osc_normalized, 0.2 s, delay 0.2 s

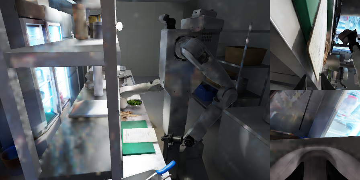R 713 -360 226, 98 -17 -10, -13 -93 35, 30. L 146 166 36, 83 -51 -21, 18 -11 98, 19. Camera 472 1241 856, -9 -94 -34, -100 10 0

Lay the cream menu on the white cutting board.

[-0.053, 0.061, -0.019, 0.024, 0.057, 0.003, -0.56, 0.054, -0.029, -0.020, 0.004, 0.001, 0.004, 0.57]
